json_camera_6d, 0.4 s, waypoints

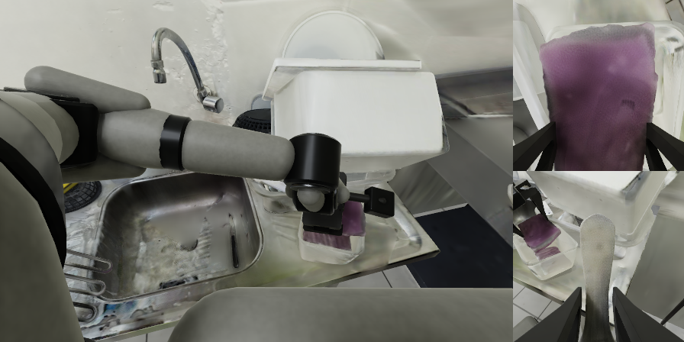R 424 82 382, -61 -31 73, 77 -47 44, 25. L 146 85 520, 31 44 85, -21 90 -39, 66. Base. Camera 577, 0 -69 -73
{"right": {"position": [0.424, 0.082, 0.382], "rotation": [-0.206, -0.828, -0.521, 0.768, -0.467, 0.439], "gripper": 0.025}, "left": {"position": [0.146, 0.085, 0.520], "rotation": [0.928, 0.061, -0.367, -0.212, 0.897, -0.387], "gripper": 0.066}, "base": [0.000, 0.000, 0.000]}

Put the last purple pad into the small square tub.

{"right": {"position": [0.424, 0.082, 0.382], "rotation": [-0.206, -0.827, -0.523, 0.768, -0.468, 0.438], "gripper": 0.000}, "left": {"position": [0.148, 0.094, 0.547], "rotation": [0.961, 0.111, -0.253, -0.222, 0.858, -0.464], "gripper": 0.026}, "base": [0.000, 0.000, 0.000]}
